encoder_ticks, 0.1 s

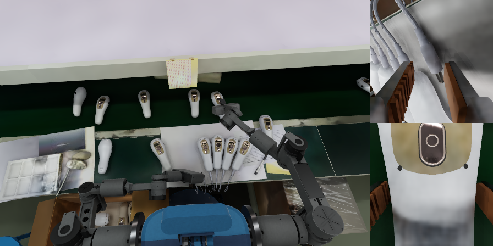R joints -14 91 -32 -118 -47 -143, 673 -220 30, 58 8 -81, 13 -99 -1, 63. L joints 31 78 -103 -47 49 104, 267 -61 29, 14 -67 -73, 38 72 -58, 22. Camera 22 14 1124, 46 -1 -89, -6 -100 -2
1889,3082,1679,700,1509,419,63,2402,2938,875,1516,2605,3228,22

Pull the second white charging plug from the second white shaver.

1889,3082,1679,700,1509,419,66,2402,2938,875,1516,2605,3228,20
